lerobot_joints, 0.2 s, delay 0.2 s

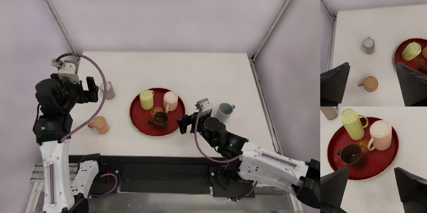R joints 56 45 24 3 25 17, 215 -96 170, 83 49 -28, 46 -87 -15, 87. L joints 8 43 66 -39 12 4, 249 313 345, 94 -7 -32, -8 -100 -1, 87. Camera -181 16 939, 50 1 -86, 2 -100 0
{"right_j1.pos": 56.3, "right_j2.pos": 45.0, "right_j3.pos": 23.8, "right_j4.pos": 3.0, "right_j5.pos": 25.1, "right_j6.pos": 17.0, "right_grip.pos": 100, "left_j1.pos": 8.5, "left_j2.pos": 43.2, "left_j3.pos": 66.2, "left_j4.pos": -39.4, "left_j5.pos": 12.1, "left_j6.pos": 4.5, "left_grip.pos": 100}

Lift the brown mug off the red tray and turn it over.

{"right_j1.pos": 62.1, "right_j2.pos": 63.3, "right_j3.pos": 18.3, "right_j4.pos": 28.9, "right_j5.pos": 26.4, "right_j6.pos": 12.0, "right_grip.pos": 100, "left_j1.pos": 8.5, "left_j2.pos": 43.2, "left_j3.pos": 66.2, "left_j4.pos": -39.4, "left_j5.pos": 12.1, "left_j6.pos": 4.5, "left_grip.pos": 100}
